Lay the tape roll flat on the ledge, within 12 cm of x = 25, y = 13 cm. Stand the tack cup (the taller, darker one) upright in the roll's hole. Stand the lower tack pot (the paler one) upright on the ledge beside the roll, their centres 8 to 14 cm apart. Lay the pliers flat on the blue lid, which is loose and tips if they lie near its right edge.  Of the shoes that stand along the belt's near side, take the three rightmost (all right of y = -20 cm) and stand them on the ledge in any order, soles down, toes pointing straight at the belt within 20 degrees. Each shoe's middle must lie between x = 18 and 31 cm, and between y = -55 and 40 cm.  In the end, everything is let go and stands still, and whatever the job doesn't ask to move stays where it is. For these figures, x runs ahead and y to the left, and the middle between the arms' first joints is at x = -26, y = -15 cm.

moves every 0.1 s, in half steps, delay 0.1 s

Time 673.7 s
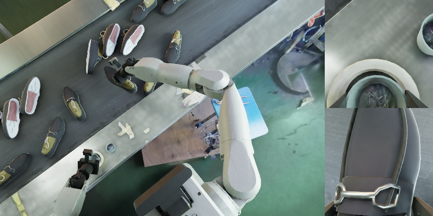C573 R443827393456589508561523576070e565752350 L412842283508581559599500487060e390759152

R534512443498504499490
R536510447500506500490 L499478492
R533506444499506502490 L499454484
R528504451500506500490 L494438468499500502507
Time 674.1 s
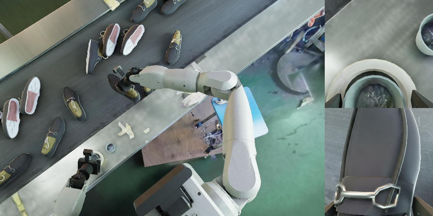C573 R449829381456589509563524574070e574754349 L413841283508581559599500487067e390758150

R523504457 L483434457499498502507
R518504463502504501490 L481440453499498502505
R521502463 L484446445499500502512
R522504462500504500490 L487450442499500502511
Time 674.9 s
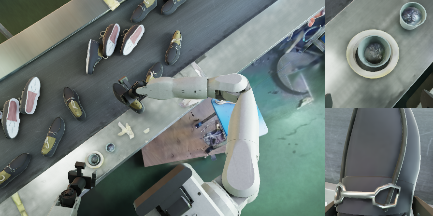C573 R456829365456589512568524570070e585757347 L410821265508581558599500486088e393740132

R534516436498504499490 L493488490
R532510439500506500490
R532508442e532520484 L502498504
R532510439500504500490e532522484
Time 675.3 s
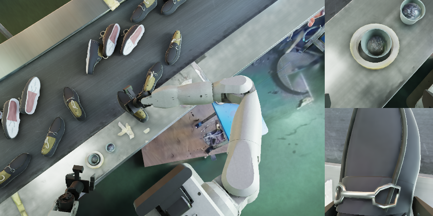C573 R462831353457589513571524567070e591759345 L409819262507581558599500487089e394737129

R532514436498504499490
R533518437500504497490
R528516444500504500490
R520510465
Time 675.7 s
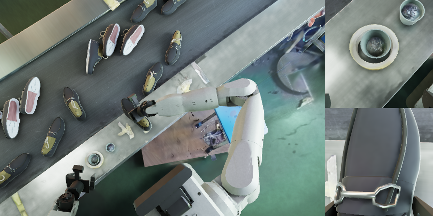C573 R467833342458589514573525564070e596762343 L409819262508581558599500487089e394737129

R517520475
R513526483
R511522486501502498490
R508526483
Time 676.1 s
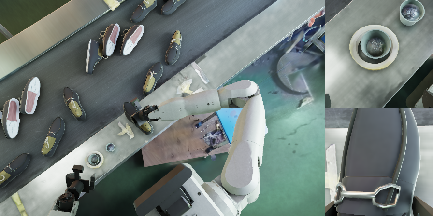C573 R470835338457589515574525563070e598763342 L409819262508581558599500487089e394737129

R504524488
R503520492
R505520494
R502520494e496498502
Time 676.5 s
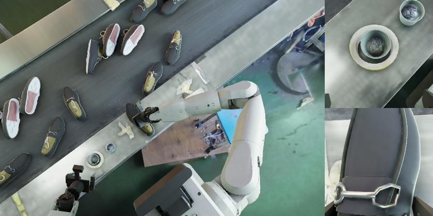C573 R471839337458590515575524562070e598764341 L409819262508581558599500487089e394737129

R501518496e496498502
R500516497
R500518497
R501518496
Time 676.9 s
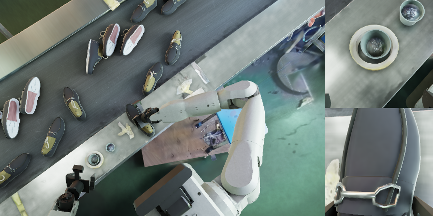C573 R472841337458589515575525562070e598764341 L409819262508581558599500487089e394737129

R502516491
R503514490
R502514491
R503512492
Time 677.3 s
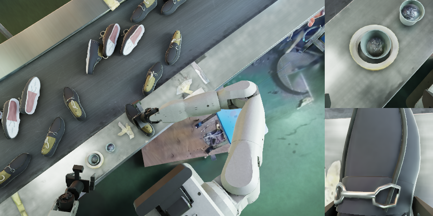C573 R471841337457589516574525562070e598764341 L409819262508581558599500487089e394737129

R503512492
R502510494
R502508494
R502510494
R502510494501498498519
R501506496500500500519
R502506497498500499518
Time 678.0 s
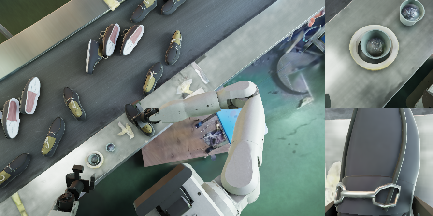C573 R470841337457589516574525563077e598764341 L409819262508581558599500487089e394737129

R510508497
R518480496
R525452494
R535418494
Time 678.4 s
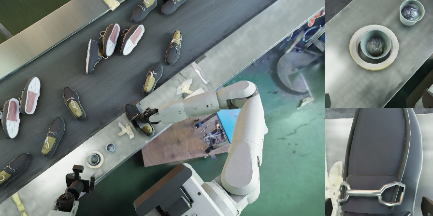C573 R471840335457589515574525563087e598763342 L409819262508581558599500487089e394737129

R546396513503504500500
R547416541506510499500
R543450556506514499500
R538484565504516498500
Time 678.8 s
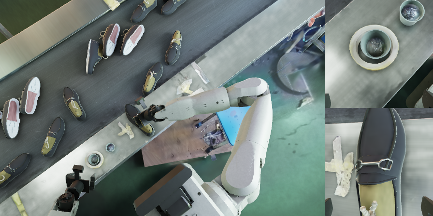C573 R477823338457588518575524561087e606756342 L409819262508581558599500487089e394737129

R537500567502516497500
R536504571502518497500
R533504571502518497500
R532502570501516498500
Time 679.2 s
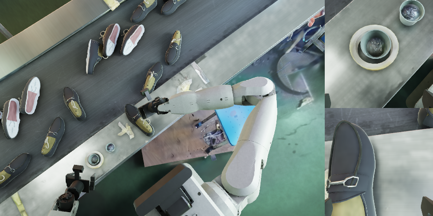C573 R483823349461589523582522553087e611753341 L409819262508581558599500487089e394737129

R532502570503516500500
R533502568504516498500
R533502568502518497500
R531500567501516498500
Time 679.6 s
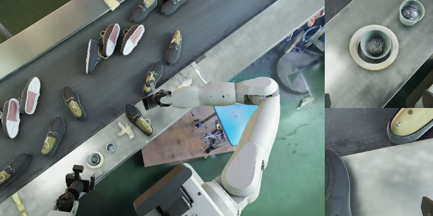C573 R489824362465589529587520545087e613752340 L409819262508581558599500487089e394737129

R532498570504516498500
R533498571504518498500
R530498569502518497500
R530498569502516497500
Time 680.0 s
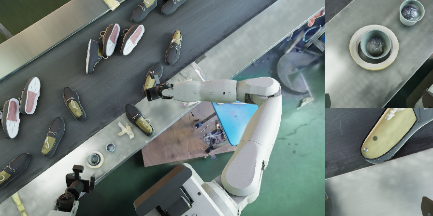C573 R494825374469589534592518536087e615751340 L409819262508581558599500487089e394737129

R532498570504516498500
R532498570503516500500
R533500568501516498500
R532498570501516498500e500508497
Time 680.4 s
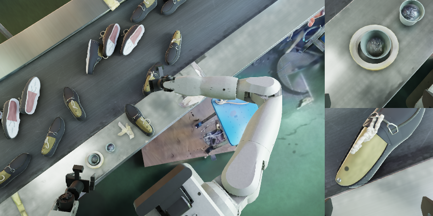C573 R499825387474589538595516527087e615750340 L409819262508581558599500487089e394737129

R530496569502516497500e497512498
R530500566502516497500
R537520557499516494500
R534518557499516494500
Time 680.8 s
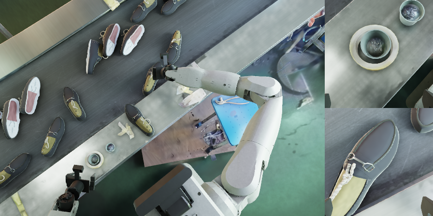C573 R505822403479587544598515516087e614751340 L409819262508581558599500487089e394737129

R528508559501516496500
R526504561501514498500
R526502561501514498500
R527500564501516498500
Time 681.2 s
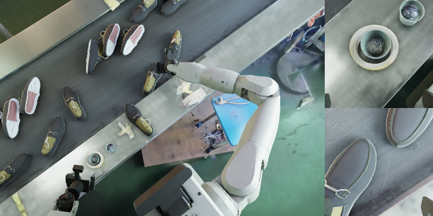C573 R512826413487588546599512505087e612752341 L409819262508581558599500487089e394737129

R523498566501516498500e478520503
R521498564501516498500e475522503
R524502561501514498500
R532522550499514494500
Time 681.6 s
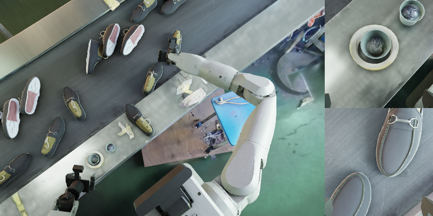C573 R515822428491587549599513495087e608754342 L409819262508581558599500487089e394737129

R528514552499514494500
R514504534500508497500
R511502529500506497500e482516501
R511498531501506498500e483518499
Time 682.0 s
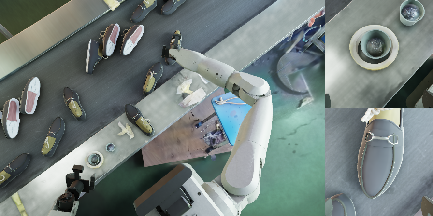C573 R521826436498587549599509487087e604756343 L409819262508581558599500487089e394737129

R506500525500506500500
R511510516500504497500
R513514513498504496500
R510508513
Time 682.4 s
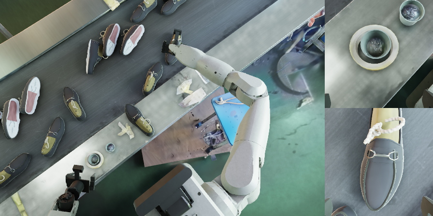C573 R522824442500586550598510483087e601757343 L409819262508581558599500487089e394737129

R507502513498504499500
R507502513
R506502512500504500500e490514497
R506500512e490516497
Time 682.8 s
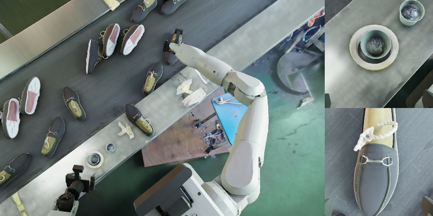C573 R524826444502587550598509481087e599758343 L409819262508581558599500487089e394737129

R503500512500504500500
R508512503
R506512499
R503506500
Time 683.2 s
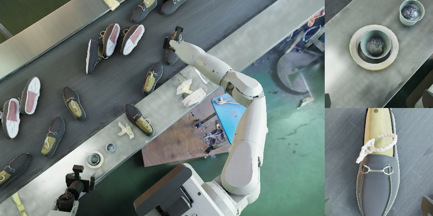C573 R524824447502586550597510479087e597760343 L409819262508581558599500487089e394737129

hold
hold
R502502497
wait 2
R503502500
hold
R504520508500504500500
R502536517500506500500
R500552523500508500500
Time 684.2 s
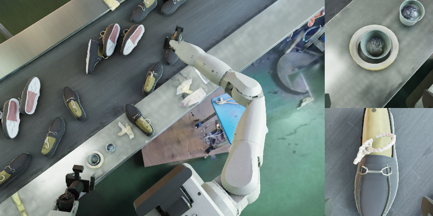C573 R525826448504586550597509477087e596761343 L409819262508581558599500487089e394737129

R494558524500510500500
R493556525500508500500
R492554527e439536494
R493550525e442534493
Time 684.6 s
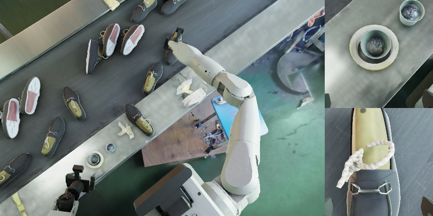C573 R526837454507586550596508472087e587765343 L409819262508581558599500487089e394737129

R495552519
R496548515
R496536515
R495526516
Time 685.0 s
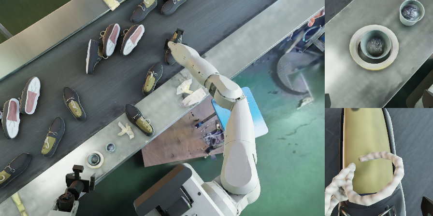C573 R527846458507587550596508471087e578769342 L409819262508581558599500487089e394737129

R493520515
R495514514
R496512512
R497512510
